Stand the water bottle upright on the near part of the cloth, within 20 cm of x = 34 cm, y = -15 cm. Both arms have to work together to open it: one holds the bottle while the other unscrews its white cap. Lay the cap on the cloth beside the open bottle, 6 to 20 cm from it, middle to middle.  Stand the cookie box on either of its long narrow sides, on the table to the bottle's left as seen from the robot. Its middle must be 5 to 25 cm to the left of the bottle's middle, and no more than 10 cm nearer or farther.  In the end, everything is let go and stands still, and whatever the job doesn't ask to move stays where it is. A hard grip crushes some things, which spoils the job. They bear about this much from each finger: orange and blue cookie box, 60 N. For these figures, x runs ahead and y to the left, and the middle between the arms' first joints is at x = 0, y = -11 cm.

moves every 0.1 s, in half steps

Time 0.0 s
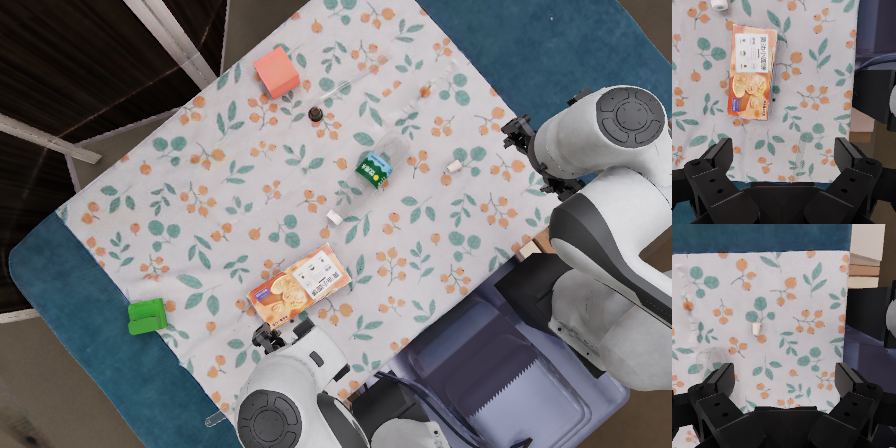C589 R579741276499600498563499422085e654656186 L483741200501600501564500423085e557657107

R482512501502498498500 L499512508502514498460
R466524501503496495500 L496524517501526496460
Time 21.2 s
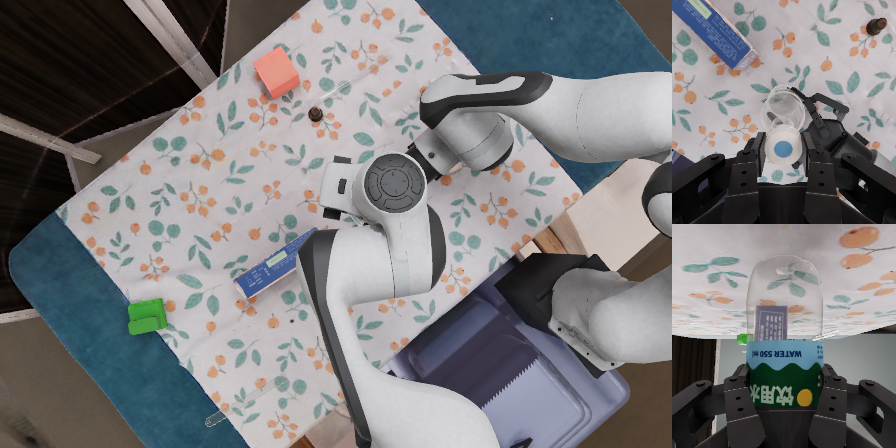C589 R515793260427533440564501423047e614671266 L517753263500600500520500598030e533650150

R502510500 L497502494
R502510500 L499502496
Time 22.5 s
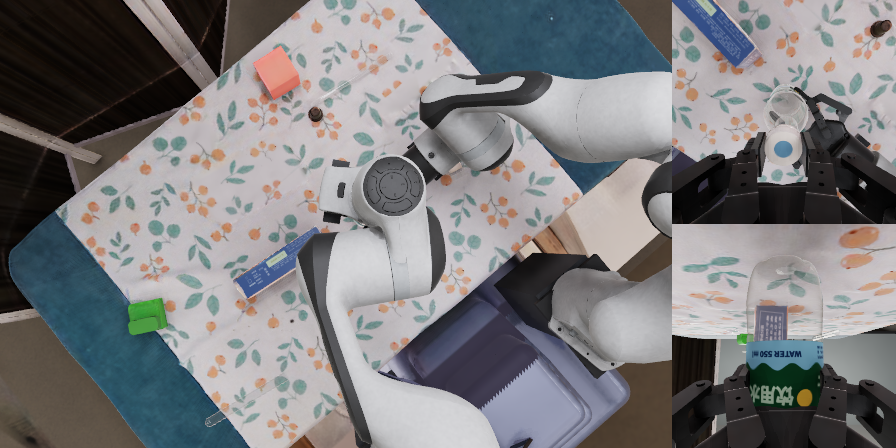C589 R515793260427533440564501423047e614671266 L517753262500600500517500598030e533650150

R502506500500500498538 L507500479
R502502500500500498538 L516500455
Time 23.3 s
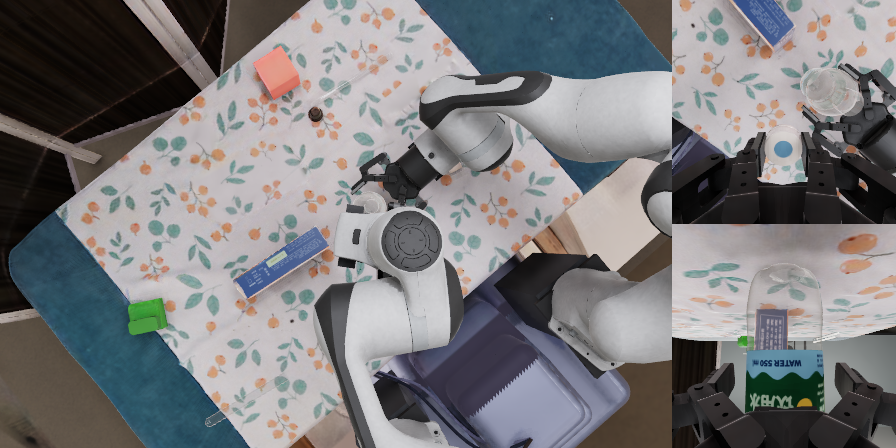C589 R515794260427534440564501423085e614671266 L522754244500600499516501599030e539649133

R500494498 L531526417
R509490505 L528548425
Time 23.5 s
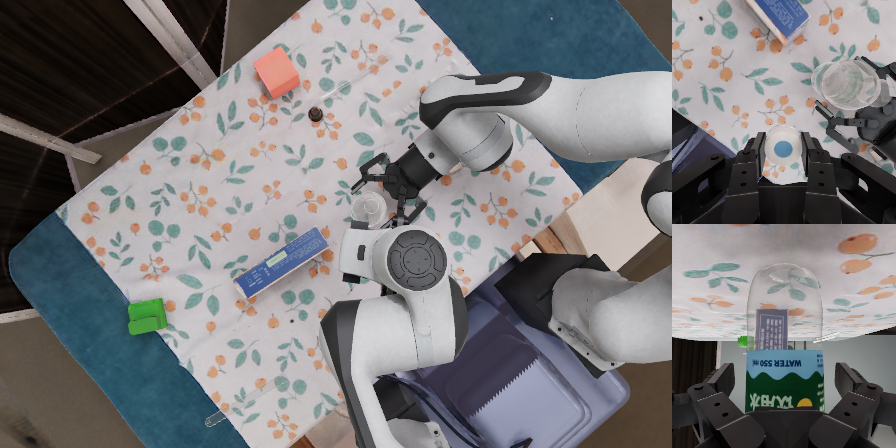C589 R515794260427534440564501423085e614671266 L524755240501600499516501599030e540649129

R516486512 L524566440
R523480519 L520580453
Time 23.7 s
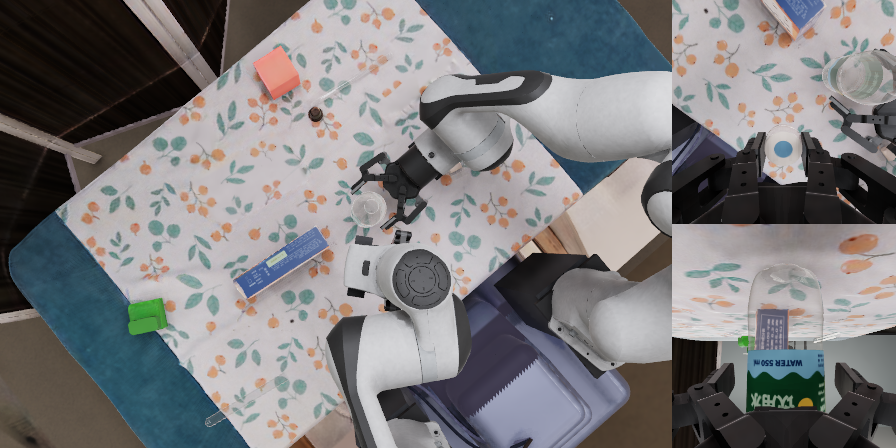C589 R515794261427534441563501423085e615671266 L526761233500600500516500599030e541649125

R525480517 L516562469
R536472523 L512566484
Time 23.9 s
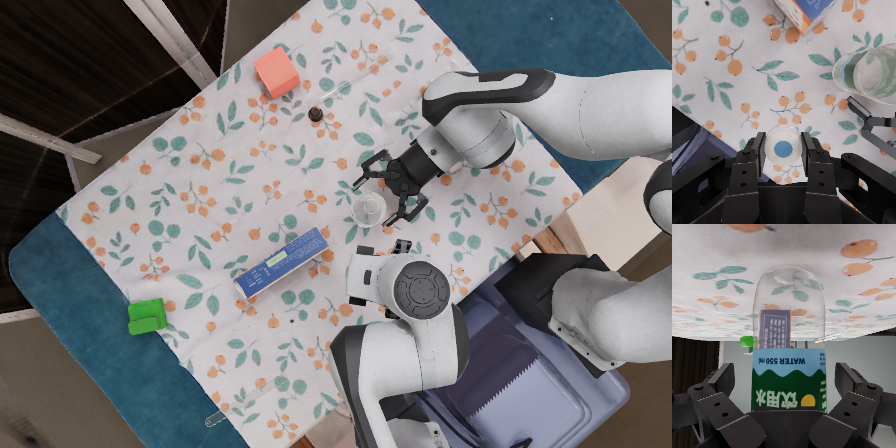C589 R516794262427534441563502422085e615671266 L526767230500600500516500599030e542649125

R546466528 L510572497
R555460535 L509586505
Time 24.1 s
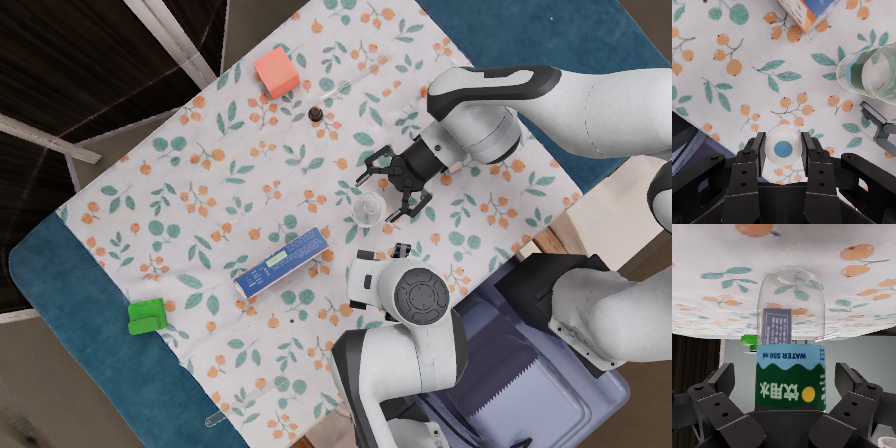C589 R518792265426534441563502423085e617670266 L526771229499600501516499599030e541649126

R550464525 L509574507
R552464525 L509582509
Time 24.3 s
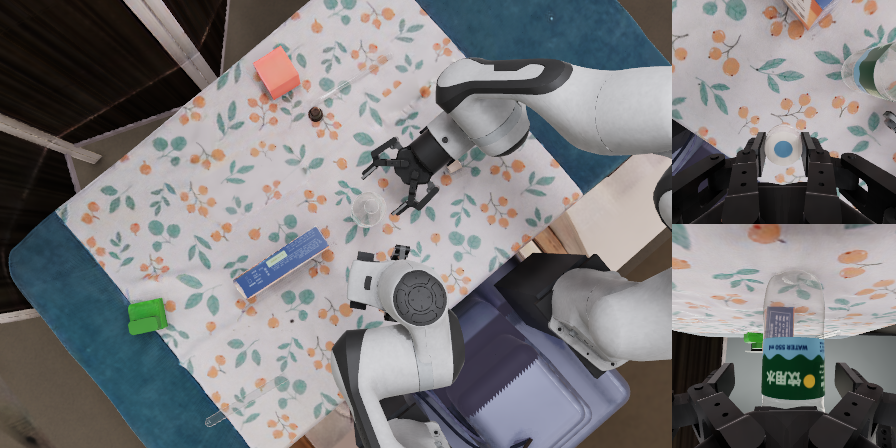C589 R521791268426533442563503422085e618669265 L527777229500600501517499599030e540649130

R554464523497498496500 L508586511
R560462524497498494500 L506598513
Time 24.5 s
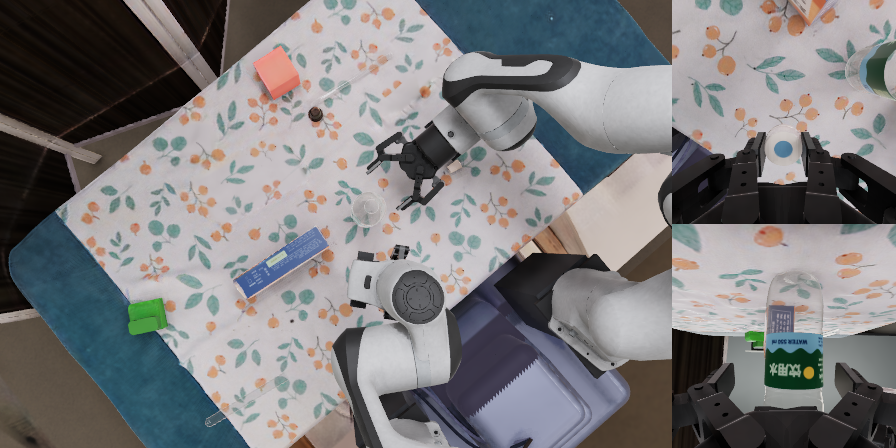C589 R524789270426533441563503422085e619668264 L527782229500600502517498599030e539649134

R551466517495498495500 L504580512
R553464517495498497500 L502586512
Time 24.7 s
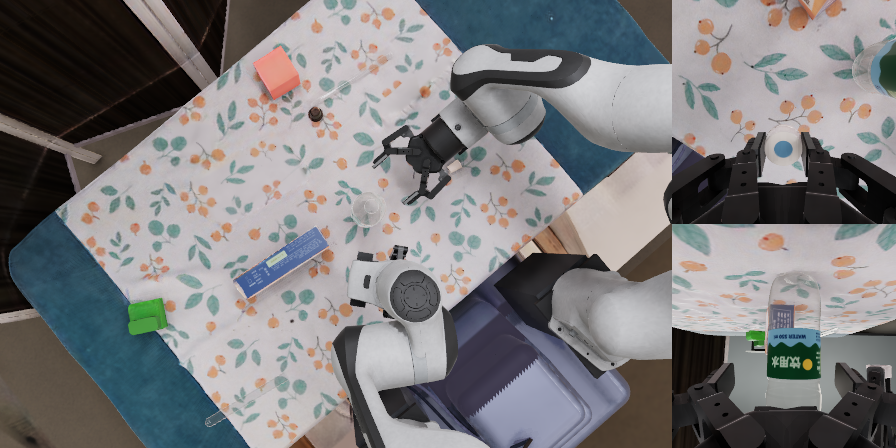C589 R527787273426534441563503422085e621667263 L527788229500600501516498599030e538649140

R557464518 L502590514
R559462520 L500596514
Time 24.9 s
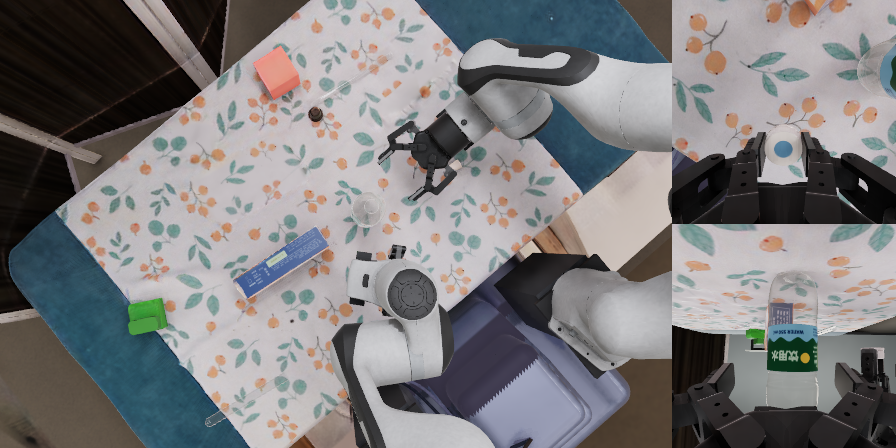C589 R529786275426533441563503423085e622666262 L527793229500600502516498599030e536649146

R551466517 L502582512
R542470512 L502578512
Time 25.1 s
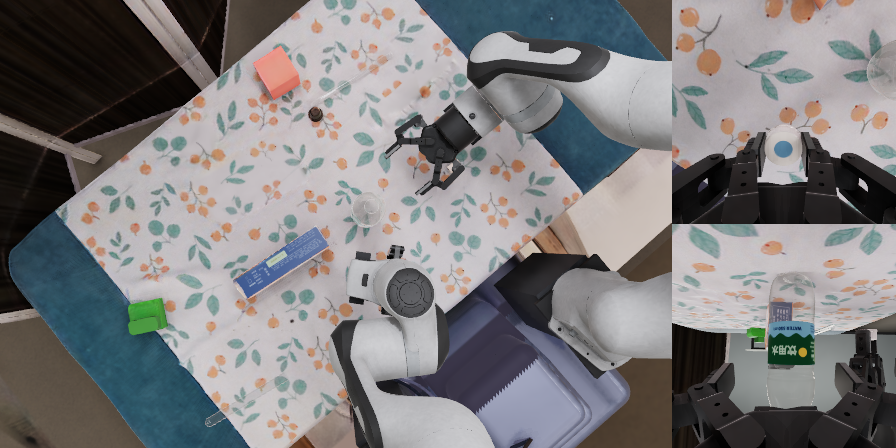C589 R532784277426533441563503422085e623665261 L527799228500600501516499599030e534650152

R533474505497498494500 L502568512
R528478500497498494500 L502560514
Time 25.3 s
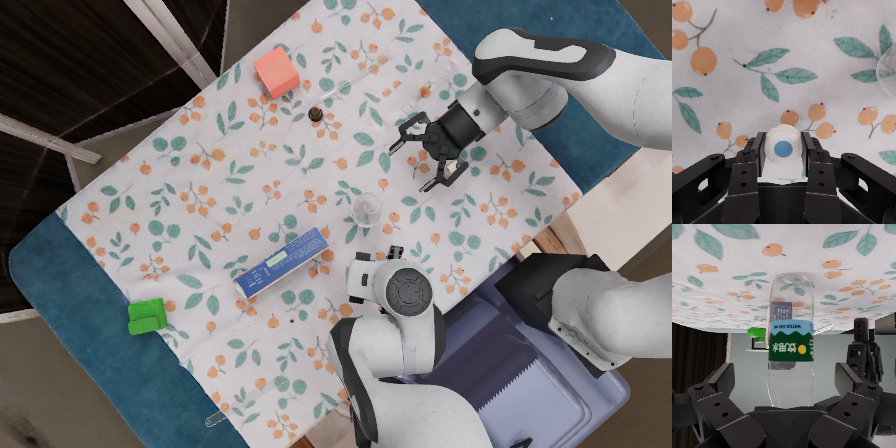C589 R533784278426533441563503422085e624665261 L527802228500600501516499599030e533651155

R526478498497498496500 L502554516
R524480499 L500548516
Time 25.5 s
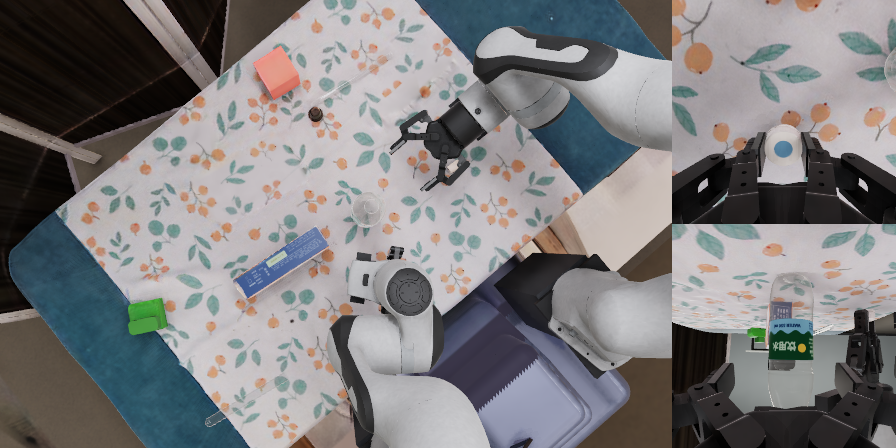C589 R534783279426534441563503422085e624664260 L528806228500600501516499599030e531652160

R524482499 L497542519
R524482497495498497500 L495538519
